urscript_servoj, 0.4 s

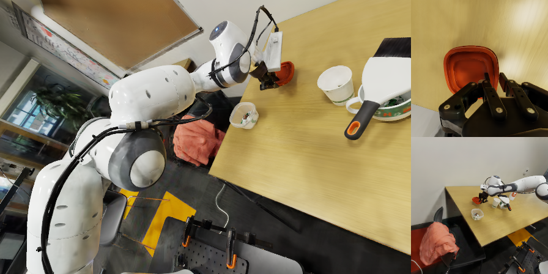R joints -25 65 18 -67 -21 141 -92, 781 -173 78, 20 -1 -98, -98 6 -20, 24. Camera 214 -519 636, 38 71 -59, 25 -69 -67
servoj([-0.4380, 1.1352, 0.3090, -1.1613, -0.3661, 2.4548, -1.6039])
rq_move(183)

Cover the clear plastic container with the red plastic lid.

servoj([-0.4315, 0.8068, 0.2915, -1.6417, -0.3812, 2.5807, -1.4036])
rq_move(255)
